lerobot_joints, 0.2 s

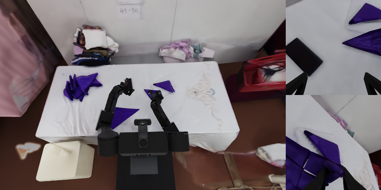R joints -14 7 27 -98 38 -4 57, 505 -149 135, 91 -27 -32, 6 -68 73, 25. L joints 33 -19 -19 87 41 -20 -68, 541 113 166, 51 -53 -68, -67 -74 7, 86. Camera -160 -12 1343, 47 1 -88, -2 -100 -2
{"right_j1.pos": -13.5, "right_j2.pos": 7.4, "right_j3.pos": 27.3, "right_j4.pos": -97.6, "right_j5.pos": 38.1, "right_j6.pos": -4.0, "right_j7.pos": 56.9, "right_grip.pos": 25, "left_j1.pos": 32.5, "left_j2.pos": -18.5, "left_j3.pos": -19.4, "left_j4.pos": 87.1, "left_j5.pos": 40.7, "left_j6.pos": -19.5, "left_j7.pos": -68.2, "left_grip.pos": 86}

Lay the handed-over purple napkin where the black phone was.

{"right_j1.pos": -11.7, "right_j2.pos": 6.2, "right_j3.pos": 32.6, "right_j4.pos": -99.6, "right_j5.pos": 48.5, "right_j6.pos": -6.9, "right_j7.pos": 56.8, "right_grip.pos": 18, "left_j1.pos": 33.8, "left_j2.pos": -21.6, "left_j3.pos": -19.3, "left_j4.pos": 88.1, "left_j5.pos": 47.8, "left_j6.pos": -27.4, "left_j7.pos": -69.8, "left_grip.pos": 81}
